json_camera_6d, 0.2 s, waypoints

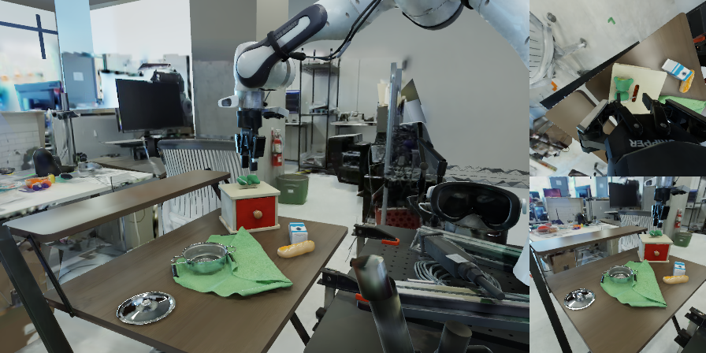R -46 -30 1027, -1 98 19, 50 16 -85, 54. Camera 356, 0 -98 -21
{"arm": {"position": [-0.046, -0.030, 1.027], "rotation": [0.867, -0.085, 0.492, 0.499, 0.165, -0.851], "gripper": 0.054}}

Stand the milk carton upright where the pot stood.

{"arm": {"position": [-0.005, -0.022, 0.984], "rotation": [0.730, -0.069, 0.679, 0.682, 0.114, -0.722], "gripper": 0.062}}
